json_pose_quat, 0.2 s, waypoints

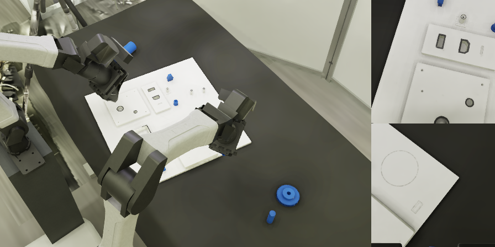R 416 -172 86, 45 21 -87, 44 -90 1, 10. L 290 189 73, 54 0 -84, 1 -100 0, 29. Camera -62 -598 1098, 37 45 -81, 78 -63 0
{"right": {"position": [0.416, -0.172, 0.086], "rotation": [0.055, -0.941, -0.220, -0.251], "gripper": 0.010}, "left": {"position": [0.290, 0.189, 0.073], "rotation": [0.000, 0.960, 0.007, 0.280], "gripper": 0.029}}

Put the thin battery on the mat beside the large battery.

{"right": {"position": [0.415, -0.183, 0.095], "rotation": [0.067, -0.930, -0.292, -0.214], "gripper": 0.000}, "left": {"position": [0.281, 0.140, 0.094], "rotation": [0.004, 0.960, 0.007, 0.280]}}
